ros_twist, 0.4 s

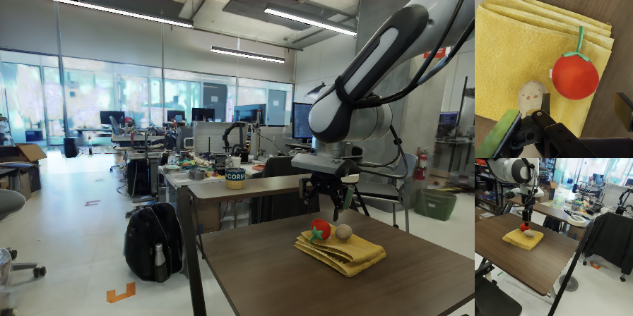R 706 34 83, 3 -2 -100, 87 49 1, 68. Camera 237 499 341, 91 -39 -17, -39 -92 3

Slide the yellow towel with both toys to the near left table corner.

twist: {linear: {x: -0.035, y: -0.072, z: 0.021}, angular: {x: 0.00, y: 0.00, z: 1.28}}
gripper: {position: 0.040}
